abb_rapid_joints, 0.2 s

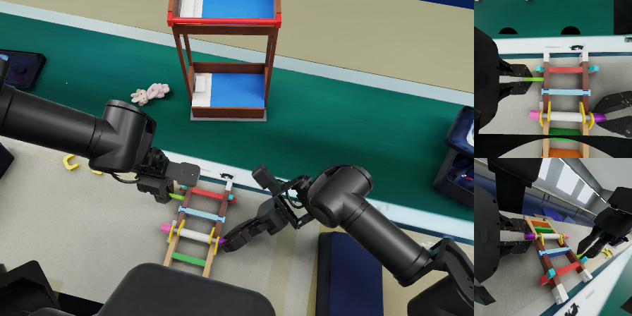R joints -46 -40 67 -102 -59 60 54, 238 11 33, -57 65 -51, 67 0 -74, 20. L joints 58 139 34 -125 68 47 -14, 330 210 19, 2 0 -100, -100 0 -2, 11. Camera 126 -43 881, 38 10 -92, 25 -97 0
T_ROB_R: MoveAbsJ [-46.1,-40.5,66.5,-102.3,-58.6,60.1,53.9], vmax, fine, tool0;
T_ROB_R: g_MoveTo 20.5;
T_ROB_L: MoveAbsJ [57.8,139.3,33.9,-125.3,67.6,46.5,-14.4], vmax, fine, tool0;
T_ROB_L: g_MoveTo 10.7;

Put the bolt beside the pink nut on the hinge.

T_ROB_R: g_MoveTo 7.8;
T_ROB_L: MoveAbsJ [57.7,138.6,33.7,-126.7,68.3,47.1,-13.6], vmax, fine, tool0;
T_ROB_L: g_MoveTo 0.0;
